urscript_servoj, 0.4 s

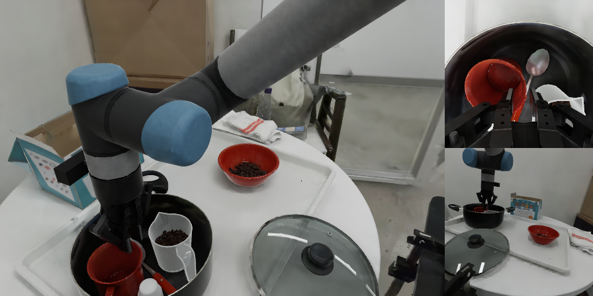R joints -177 -53 94 -130 -89 -7, 638 175 104, -2 2 -100, 17 -99 -3, 23. Camera 288 400 544, 47 -69 -55, -83 -56 0
servoj([-3.0877, -0.9221, 1.6443, -2.2742, -1.5460, -0.1141])
rq_move(187)

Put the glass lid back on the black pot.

servoj([-3.0883, -0.9677, 1.6303, -2.2280, -1.5446, -0.1148])
rq_move(68)
